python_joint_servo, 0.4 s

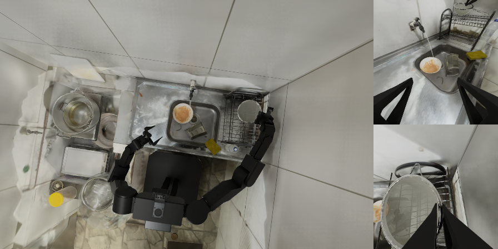R joints -66 48 33 -40 -58 18 61, 636 -540 288, 66 7 -75, 0 -100 -9, 9. L joints 6 -27 -11 111 39 -26 -44, 406 125 178, 62 -69 -37, -74 -67 0, 91. Camera 410 -85 1566, 6 1 -100, 16 -99 0
right.servo_j([-1.153, 0.830, 0.578, -0.699, -1.020, 0.311, 1.060])
right.gripper.move(0.009)
left.servo_j([0.107, -0.466, -0.195, 1.933, 0.679, -0.462, -0.759])
left.gripper.move(0.091)

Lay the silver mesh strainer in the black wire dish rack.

right.servo_j([-1.155, 0.827, 0.582, -0.691, -1.018, 0.318, 1.067])
right.gripper.move(0.000)
left.gripper.move(0.092)
